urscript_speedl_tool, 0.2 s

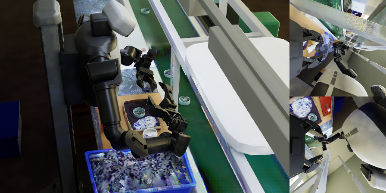R 45 1253 1926, -40 -16 90, 57 -82 10, 80. L 16 1340 2059, 11 2 -99, -90 -42 -11, 50. Camera 1543, 0 56 83, 100 0 0

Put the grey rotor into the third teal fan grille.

speedl(in_tool([0.001, 0.003, 0.002, -0.02, 0.00, 0.00]), a=5) # right
rq_move(33) # right
speedl(in_tool([-0.150, -0.016, -0.086, 0.26, -1.08, 0.38]), a=5) # left
rq_move(135) # left
